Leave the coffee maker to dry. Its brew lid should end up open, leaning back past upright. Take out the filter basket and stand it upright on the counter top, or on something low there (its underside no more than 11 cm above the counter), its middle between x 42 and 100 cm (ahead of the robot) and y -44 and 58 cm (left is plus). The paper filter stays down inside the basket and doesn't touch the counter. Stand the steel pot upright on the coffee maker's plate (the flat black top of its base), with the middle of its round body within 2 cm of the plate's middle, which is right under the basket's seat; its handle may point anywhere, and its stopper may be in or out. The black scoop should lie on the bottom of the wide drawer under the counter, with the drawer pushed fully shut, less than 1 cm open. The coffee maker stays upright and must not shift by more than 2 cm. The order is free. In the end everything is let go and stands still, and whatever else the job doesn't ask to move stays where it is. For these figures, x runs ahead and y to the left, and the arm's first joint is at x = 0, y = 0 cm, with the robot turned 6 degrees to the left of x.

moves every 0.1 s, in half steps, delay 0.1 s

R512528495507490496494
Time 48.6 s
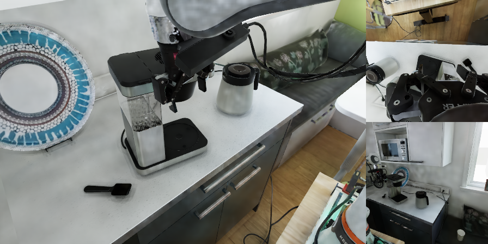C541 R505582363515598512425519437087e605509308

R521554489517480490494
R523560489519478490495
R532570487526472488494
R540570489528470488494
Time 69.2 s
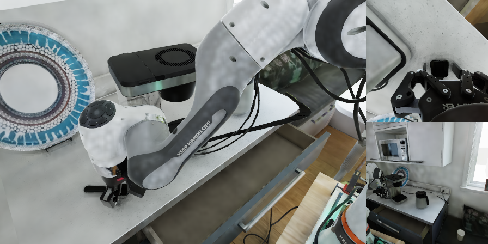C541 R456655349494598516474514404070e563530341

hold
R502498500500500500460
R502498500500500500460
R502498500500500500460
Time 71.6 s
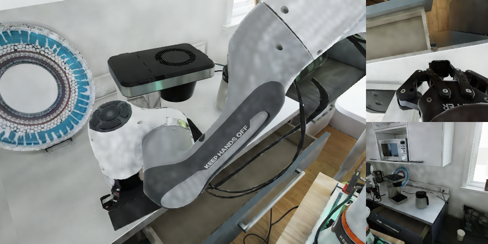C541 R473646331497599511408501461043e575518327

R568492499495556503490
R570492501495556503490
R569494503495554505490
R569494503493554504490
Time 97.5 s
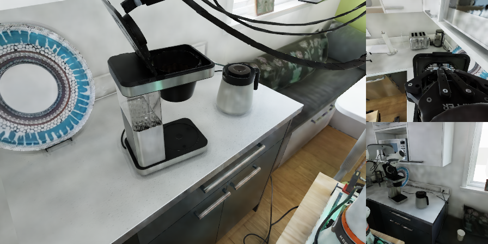C541 R468535385419542458454500589001e602510323

R485500509
R492500506
R499500504
R503498503
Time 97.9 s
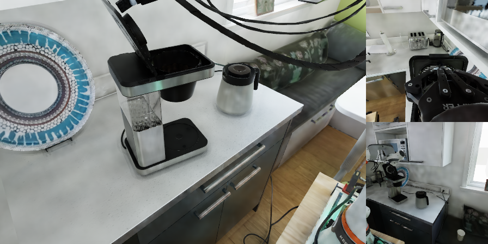C541 R466535386419542458454500589001e600510325

R506498500
R505498497
R505500495
R503500495
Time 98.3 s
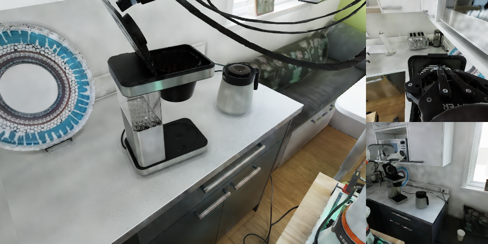C541 R466535387419542459454500589001e600510325

R505500495
R505500495
R505500495
R505500495
R527502507510494492514
R549502519522486485509
R569506528534480480514
R578506536541478477505
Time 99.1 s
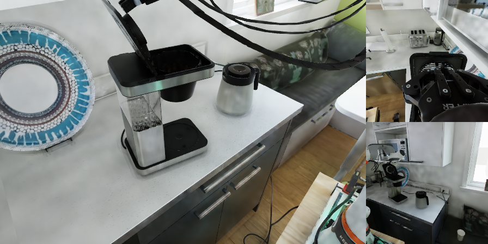C541 R471535388423548458451497587011e601510325

R578514534543476476510
R577522532544474474500
R574532525544474474505
R575538523544474474500
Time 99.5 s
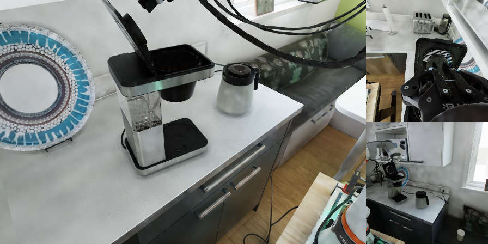C541 R483538392436567462439486578023e602510325

R576542519544474474500
R577544513543472476500
R578546509543472476500
R579548506543472476500
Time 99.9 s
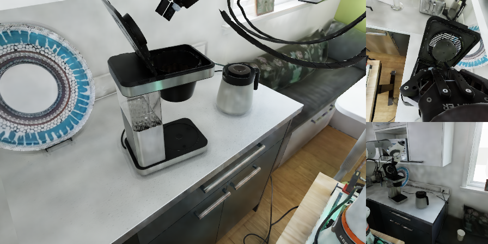C541 R492542394447579469430480569024e603510324

R580552504542472473500
R581554500542472473500
R578558501542472473500
R574560502543472476500
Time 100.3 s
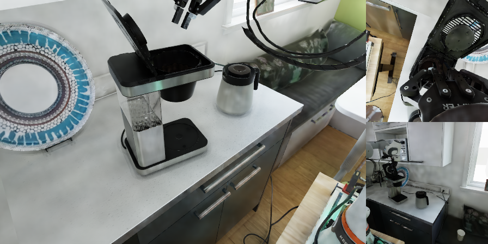C541 R502549395461590480420478556024e606509320

R563562505543472478500
R552560505540474481500
R542554504535478484500
R532548506528482486500
